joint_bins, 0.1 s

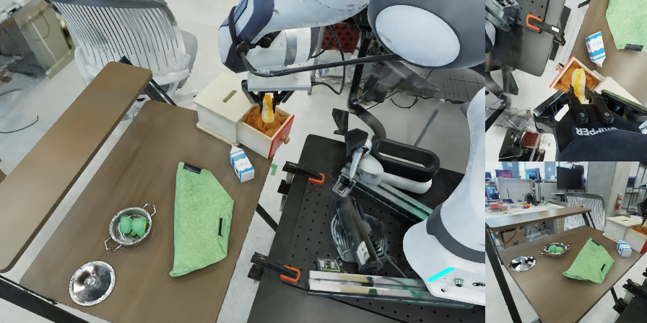R joints 35 31 -57 -133 45 143 8, 461 -219 134, 1 0 -100, 90 44 0, 29. Camera 268 421 794, 23 -55 -80, -93 -38 0

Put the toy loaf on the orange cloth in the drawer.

128 128 128 128 128 128 128 0
